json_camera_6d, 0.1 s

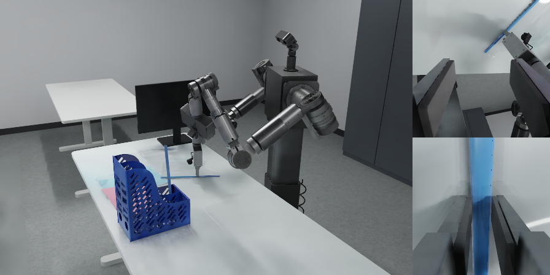R -47 192 2070, 0 94 33, -9 -33 94, 11. L -27 6 1660, 6 61 79, -72 -52 46, 34. Camera 913, 0 -94 -34
{"right": {"position": [-0.047, 0.192, 2.070], "rotation": [-0.996, 0.033, -0.080, -0.086, -0.332, 0.939], "gripper": 0.011}, "left": {"position": [-0.027, 0.006, 1.660], "rotation": [-0.694, 0.596, -0.403, -0.717, -0.525, 0.459], "gripper": 0.034}}

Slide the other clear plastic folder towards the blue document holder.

{"right": {"position": [-0.041, 0.194, 2.063], "rotation": [-0.996, 0.033, -0.081, -0.088, -0.330, 0.940], "gripper": 0.000}, "left": {"position": [-0.027, 0.005, 1.660], "rotation": [-0.695, 0.596, -0.403, -0.717, -0.525, 0.459], "gripper": 0.034}}
